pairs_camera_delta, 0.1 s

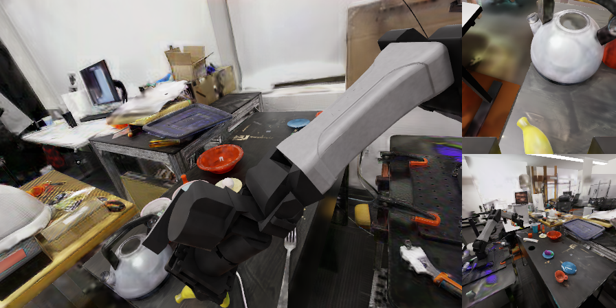R -46 235 391, -57 61 55, 24 -51 83, 24. Camera 439, -22 -85 -47

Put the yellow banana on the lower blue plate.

position x=-10 y=-11 z=-11 rotation rx=-0.8 ry=-1.5 rz=+2.1 grip=-24
